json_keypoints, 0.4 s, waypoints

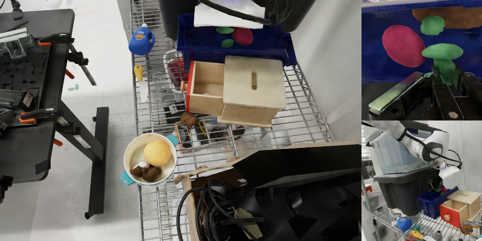R 806 85 154, 15 35 -92, -98 19 -9, 21. Camera 658 -428 584, 3 45 -89, 100 -6 0
{"arm": {"points": [787.3, 42.2, 265.0, 826.1, 80.8, 156.2, 785.6, 88.8, 152.5]}}

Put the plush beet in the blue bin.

{"arm": {"points": [801.4, 45.6, 214.1, 832.3, 89.6, 106.4, 812.6, 93.3, 104.1]}}
